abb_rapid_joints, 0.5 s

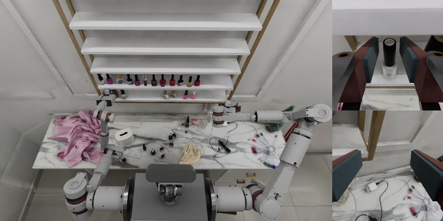R joints 31 64 -14 -116 61 107 94, 527 -379 466, 72 -49 -49, -39 -87 30, 59. L joints 30 93 -72 -113 4 114 -16, 622 348 469, 87 1 -49, 1 -100 -1, 27. Camera -114 18 1359, 55 0 -83, 0 -100 1
T_ROB_R: MoveAbsJ [31.1,63.5,-14.3,-115.8,61.2,107.4,94.1], vmax, fine, tool0;
T_ROB_R: g_MoveTo 59.4;
T_ROB_L: MoveAbsJ [29.7,92.9,-72.5,-112.8,4.0,113.9,-16.2], vmax, fine, tool0;
T_ROB_L: g_MoveTo 26.8;

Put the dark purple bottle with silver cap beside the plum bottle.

T_ROB_R: g_MoveTo 59.6;
T_ROB_L: MoveAbsJ [28.0,93.4,-72.3,-115.8,4.0,118.7,-16.2], vmax, fine, tool0;
T_ROB_L: g_MoveTo 33.5;
